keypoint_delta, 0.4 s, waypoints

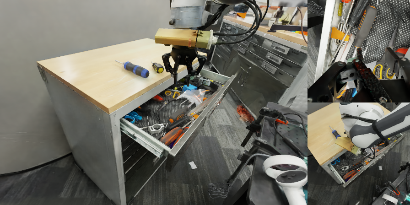R 113 232 457, 11 99 -4, -93 12 35, 37. Camera 253, 4 58 81, 100 -7 0

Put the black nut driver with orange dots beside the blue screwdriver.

R504571497482498471514499504
